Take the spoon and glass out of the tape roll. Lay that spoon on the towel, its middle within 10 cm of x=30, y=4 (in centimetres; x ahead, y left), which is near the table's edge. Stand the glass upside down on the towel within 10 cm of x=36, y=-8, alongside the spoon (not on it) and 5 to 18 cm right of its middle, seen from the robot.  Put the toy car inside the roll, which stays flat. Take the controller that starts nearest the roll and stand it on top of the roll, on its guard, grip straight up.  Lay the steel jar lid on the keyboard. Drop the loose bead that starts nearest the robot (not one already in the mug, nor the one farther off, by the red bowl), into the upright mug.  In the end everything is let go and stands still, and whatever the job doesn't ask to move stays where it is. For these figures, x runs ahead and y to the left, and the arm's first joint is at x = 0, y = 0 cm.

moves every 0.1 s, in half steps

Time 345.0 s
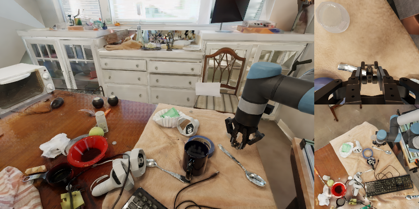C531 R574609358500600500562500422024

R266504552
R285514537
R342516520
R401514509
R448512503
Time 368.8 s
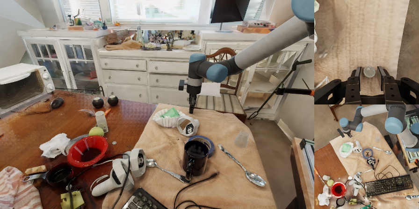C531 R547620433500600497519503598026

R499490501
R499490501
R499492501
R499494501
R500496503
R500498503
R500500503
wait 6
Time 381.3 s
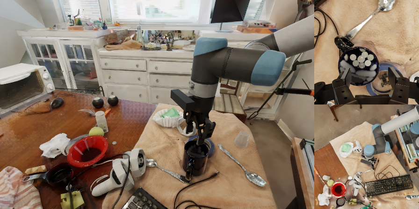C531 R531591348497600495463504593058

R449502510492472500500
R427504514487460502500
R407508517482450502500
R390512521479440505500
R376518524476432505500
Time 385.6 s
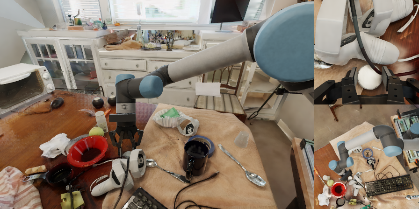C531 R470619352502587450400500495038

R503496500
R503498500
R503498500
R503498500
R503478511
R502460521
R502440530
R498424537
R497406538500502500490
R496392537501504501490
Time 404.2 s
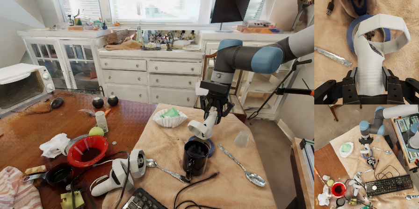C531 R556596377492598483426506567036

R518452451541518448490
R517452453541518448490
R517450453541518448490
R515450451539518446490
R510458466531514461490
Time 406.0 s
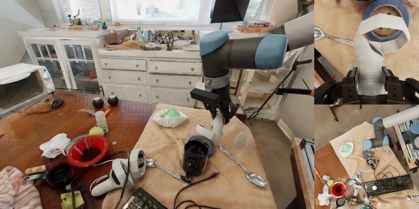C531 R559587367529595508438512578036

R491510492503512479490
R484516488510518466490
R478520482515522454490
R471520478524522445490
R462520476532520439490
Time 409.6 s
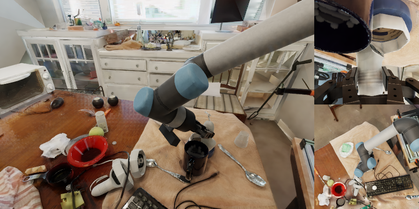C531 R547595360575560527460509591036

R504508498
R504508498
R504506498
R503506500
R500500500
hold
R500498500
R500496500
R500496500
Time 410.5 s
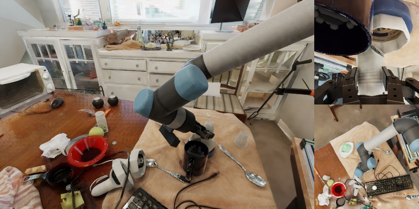C531 R547596360575560527460509591036

R500496500500500500526
R500496500500500500526
R500496500500500500526
R500496500500500500526
R500496500500500500520
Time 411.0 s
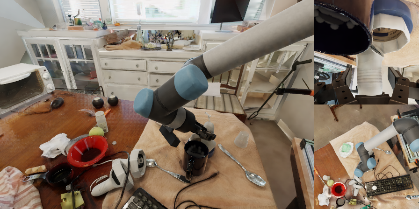C531 R547596360575560527460509591060

hold
hold
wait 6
R486484495
R471466490
R460448484
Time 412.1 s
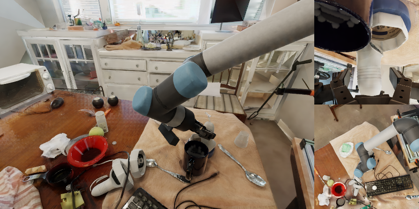C531 R546593360575560527460509591062

R454436482
R454428482
R458424483
R463420484
R467418486
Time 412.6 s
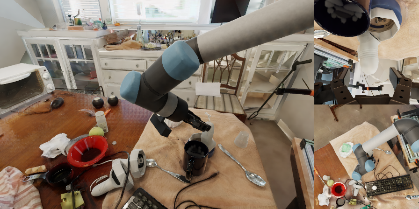C531 R540583357575561527460509591062

R468416487
R468414487
R477434489
R484454491
R491474495
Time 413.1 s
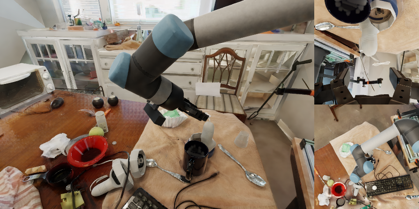C531 R535572356575560527460509591062

R496488496
R497494497
hold
hold
hold
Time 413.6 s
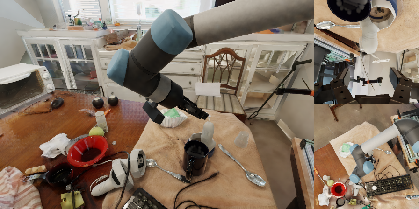C531 R535570355575560527460509591062

hold
hold
hold
hold
hold
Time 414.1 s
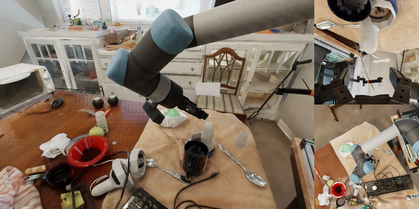C531 R535570355575560527460509591062

hold
hold
hold
hold
hold
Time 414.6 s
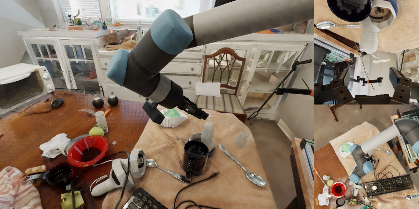C531 R535570355575560527460509591062

done
